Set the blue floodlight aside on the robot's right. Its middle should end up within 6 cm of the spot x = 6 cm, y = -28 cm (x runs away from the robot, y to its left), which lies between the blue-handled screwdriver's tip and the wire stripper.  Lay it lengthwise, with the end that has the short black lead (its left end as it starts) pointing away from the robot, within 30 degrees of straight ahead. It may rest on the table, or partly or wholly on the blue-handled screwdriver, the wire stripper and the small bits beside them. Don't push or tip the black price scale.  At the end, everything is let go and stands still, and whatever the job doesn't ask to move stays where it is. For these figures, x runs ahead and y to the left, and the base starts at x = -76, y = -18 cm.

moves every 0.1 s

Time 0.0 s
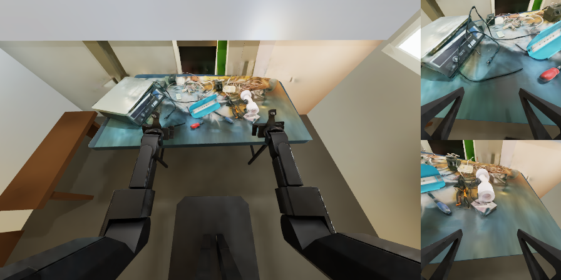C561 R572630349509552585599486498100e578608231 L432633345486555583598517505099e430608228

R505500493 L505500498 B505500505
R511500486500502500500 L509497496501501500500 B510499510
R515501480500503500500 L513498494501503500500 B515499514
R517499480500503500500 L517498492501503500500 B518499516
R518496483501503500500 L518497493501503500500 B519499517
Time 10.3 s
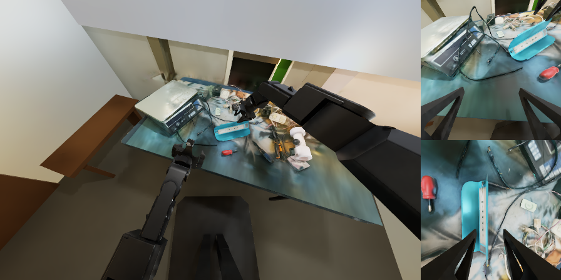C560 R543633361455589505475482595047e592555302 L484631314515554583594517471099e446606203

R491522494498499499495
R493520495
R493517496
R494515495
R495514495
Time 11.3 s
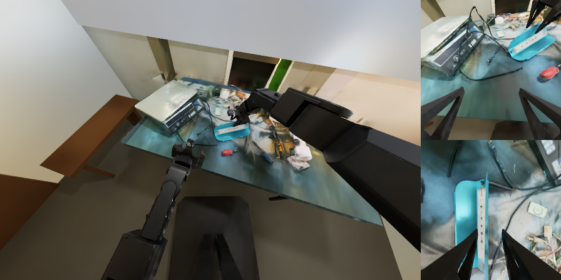C560 R539642361456590504474483595043e583557304 L484631314515554583594517471099e446606203

R497507495
R497505495
R497505495
R497505495
R496505495
R497504496
R497502498
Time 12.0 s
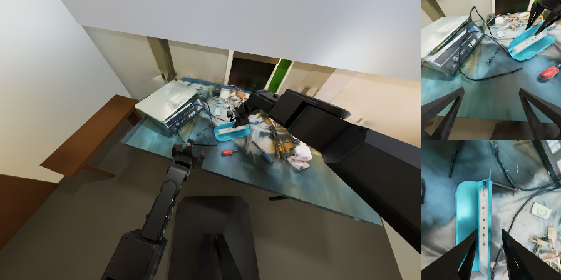C560 R538644360456590503474484595043e583557304 L484631314515554583594517471099e446606203

hold
hold
hold
R501500500500501500460
R501500500500501500460
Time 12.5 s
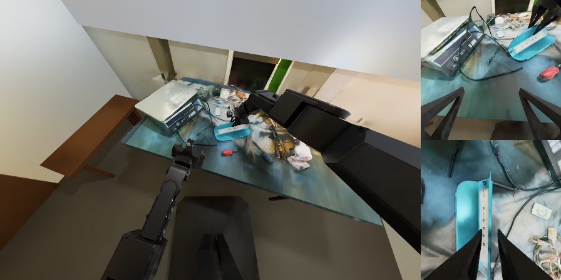C560 R538644360457590503474484595017e583557304 L484631314515554583594517471099e446606203

R500500499500500501473
R499499500500500501493
hold
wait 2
R505495497
R509491494
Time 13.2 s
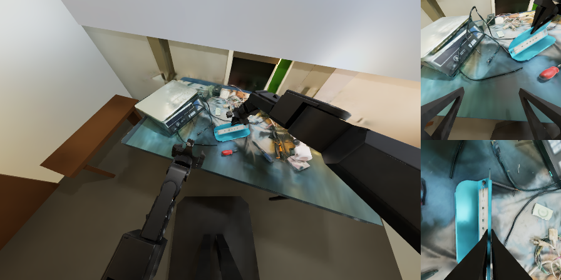C560 R538643359456590503474485595005e584558303 L484631314515554583594517471099e446606203

R509480494
R509471498
R500462502
R496459504502499502496
R496472505502499502496
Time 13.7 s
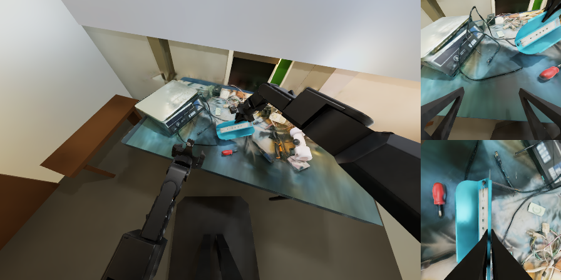C560 R541632356456590501475487596005e595558299 L484631314515554583594517471099e446606203

R500485507503500501496
R503492506
R502493504
R502494504
R502494503
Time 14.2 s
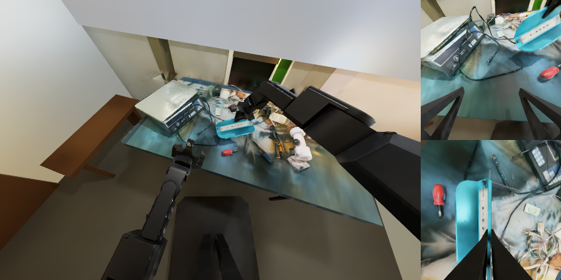C560 R541630357456590502475485596005e595558299 L484631314515554583594517471099e446606203

R502495503
R501496503
R500497502
R500498502
hold
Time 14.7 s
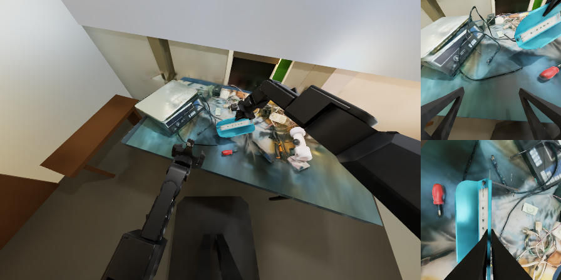C560 R541629357456590503475484596005e596558299 L484631314515554583594517471099e446606203

hold
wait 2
R504499498500504500496
R507498496500508500496
R512498491500515501496
R517503483499521500496
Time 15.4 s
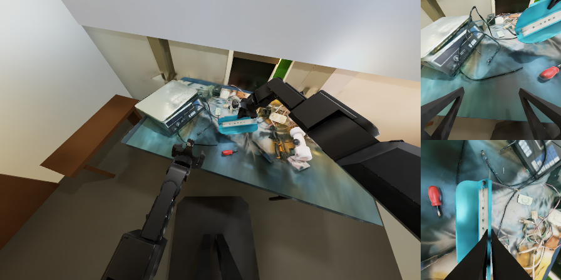C560 R545626358460591512491483598005e601563292 L484631314515554583594517471099e446606203

R520503480500525501496
R522499482501528501496e521539450
R522496483502528501496e519531452
R524496482503527498496
R521497480502527500496
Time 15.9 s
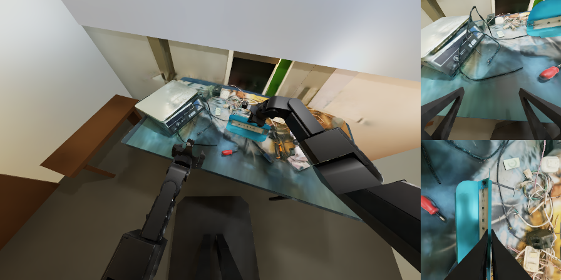C560 R559626351475591532543481588005e609581270 L484631314515554583594517471099e446606203

R519498478502526500496
R521499480502527500496
R522499481502528499496
R519501481502528500496
R513503481502527501496
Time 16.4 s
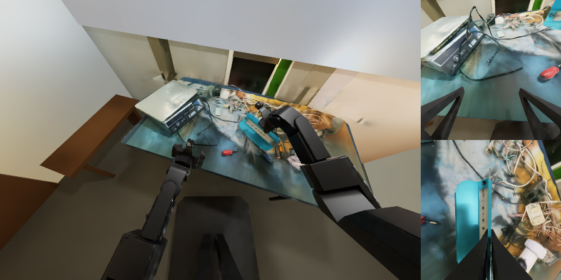C560 R574625343499590543582476552005e608592252 L484631314515554583594517471099e446606203

R513506480501527501496
R515507481501528501496
R517509481501528500496
R515512482501528500496e480514484
R511515483500524501496e481512488
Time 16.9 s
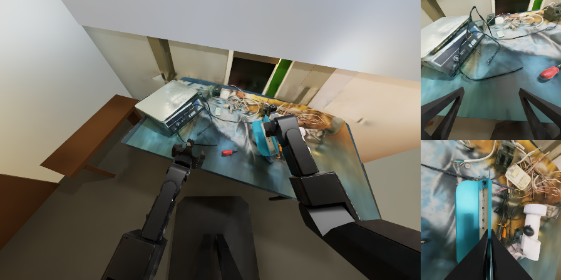C560 R586627336524588541596473502005e599599243 L484631314515554583594517471099e446606203

R509517485499520500496
R506521488498512501496
R502526489497503502496
R503520490497501501496
R501514491497501501496
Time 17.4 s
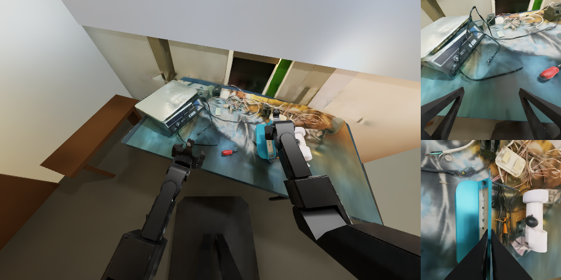C560 R589632334530588537595473488005e595602241 L484631314515554583594517471099e446606203

R499508494
R499507495
R498507495
R498507495
R498506495
R498505497
R498502499
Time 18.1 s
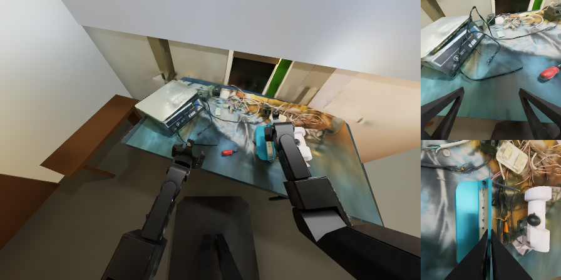C560 R589634332530589536596473488005e595602240 L484631314515554583594517471099e446606203

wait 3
R500502500
R500505500
R500507500
R500508499
R500508499
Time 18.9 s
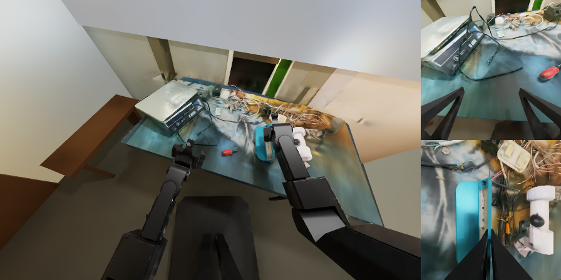C560 R589636333529588536596473488005e594602240 L484631314515554583594517471099e446606203

R500508499
R500507499
R500507499
R500507499
R500508499
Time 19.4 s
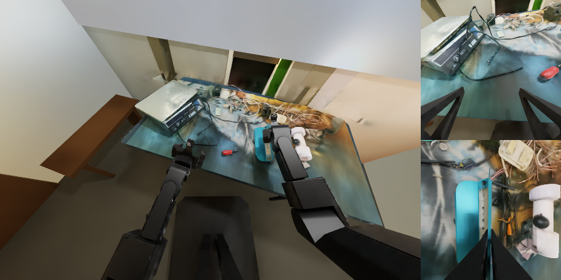C560 R589638333529588537596473488005e594602239 L484631314515554583594517471099e446606203

R499509499
R500500500500500500496
R500500500
hold
hold
R500500500500500500540
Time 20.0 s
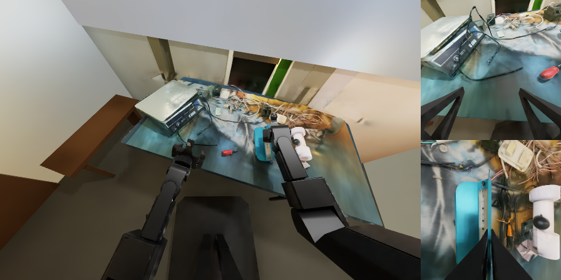C560 R589639333530588537596473488009e594602239 L484631314515554583594517471099e446606203

R500500501500500500540
R500500501500500500530
R500500501500500500510
hold
hold
hold
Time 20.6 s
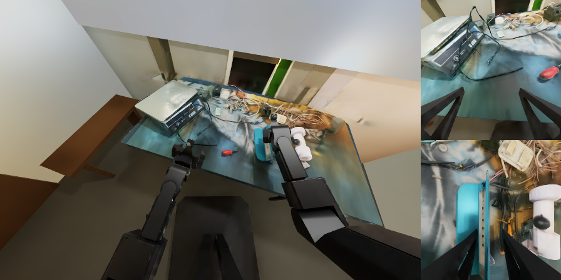C560 R589639333530588537596473488044e594603239 L484631314515554583594517471099e446606203

R496487495501500500520
R492475489501500500520
R485457484509497499514
R481449479514495497505
R479449469515495497505
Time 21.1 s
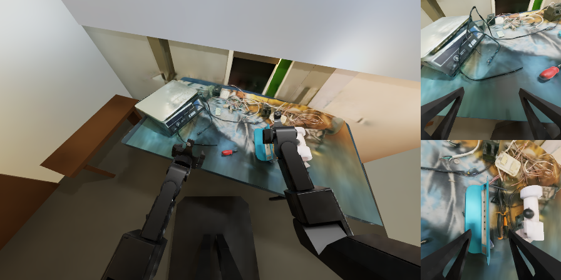C560 R584625325530584546595473486067e594603232 L484631314515554583594517471099e446606203

R476451467515494498500
R483468479510496499500
R492485493504498500500e495502490
R498495501e496501499
R499496501
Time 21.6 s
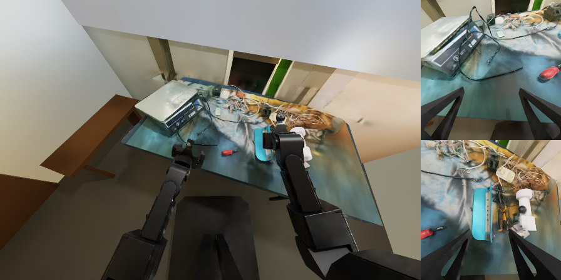C560 R579616318528579555596474488069e593604223 L484631314515554583594517471099e446606203

R501496501
R501496501
R501497501
R500497501
R500497501
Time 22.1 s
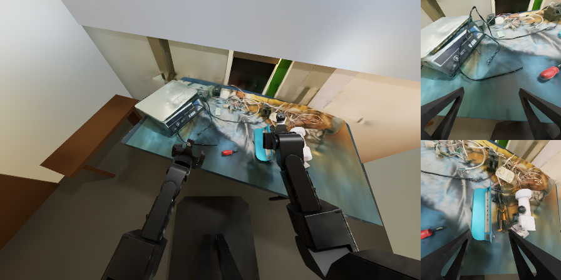C560 R579615318529579555596473487069e593604223 L484631314515554583594517471099e446606203

R500498501
hold
hold
hold
hold
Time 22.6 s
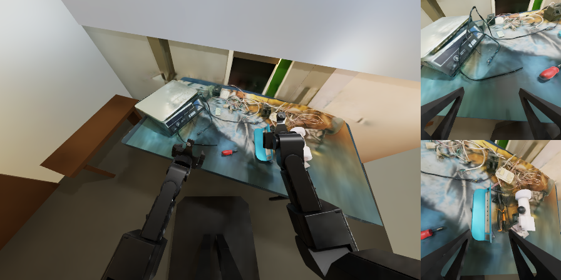C560 R579615318529578555596474487069e593604223 L484631314515554583594517471099e446606203

hold
hold
hold
hold
hold
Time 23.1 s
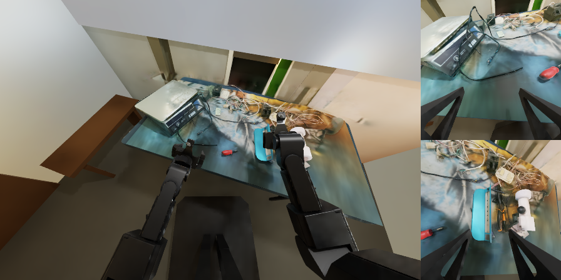C560 R579615318529578555596474487069e593604223 L484631314515554583594517471099e446606203

hold
hold
hold
hold
hold
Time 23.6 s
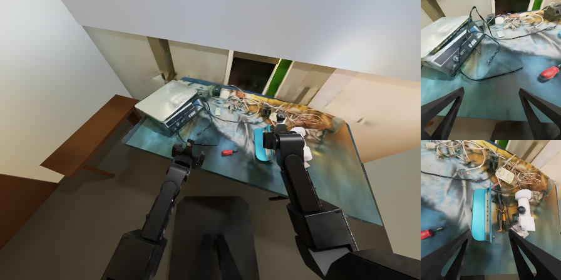C560 R579615318529578555596474487069e593604223 L484631314515554583594517471099e446606203

done
